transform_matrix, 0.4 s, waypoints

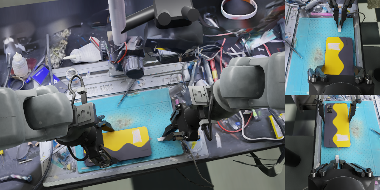R 395 -106 12, -1 46 -89, 100 3 0, 10. L 394 20 13, 1 -42 -91, -100 -2 0, 77. Camera 111 -2 955, 40 -6 -92, -16 -99 0
right matrix: -0.022 1.000 -0.012 0.395 0.889 0.025 0.457 -0.106 0.457 0.000 -0.890 0.012; gripper: 0.010
left matrix: 0.022 -1.000 0.009 0.394 -0.908 -0.023 -0.417 0.020 0.417 0.001 -0.909 0.013; gripper: 0.077

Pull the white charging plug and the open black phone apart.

right matrix: -0.024 1.000 -0.012 0.395 0.888 0.027 0.459 -0.105 0.459 0.001 -0.888 0.013; gripper: 0.025
left matrix: 0.017 -1.000 0.008 0.438 -0.909 -0.019 -0.416 0.021 0.416 0.000 -0.909 0.014; gripper: 0.065
